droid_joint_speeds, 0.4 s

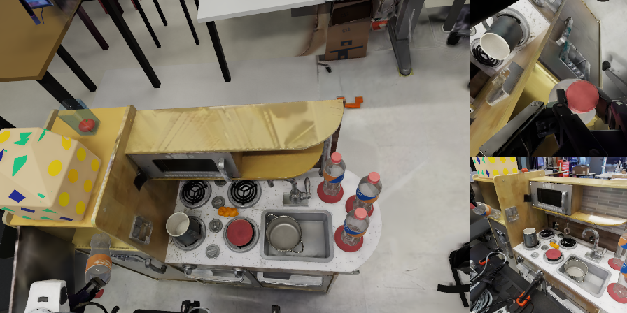R joints 2 -8 37 -156 -54 173 43, 355 330 348, 45 15 -88, -71 66 -25, 32. Camera 308 -202 1141, 47 22 -85, 11 -97 -19

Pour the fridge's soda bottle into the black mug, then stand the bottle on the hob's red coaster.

[0.93, -0.26, -0.73, -0.06, 1.05, -0.61, -0.73, 1.00]
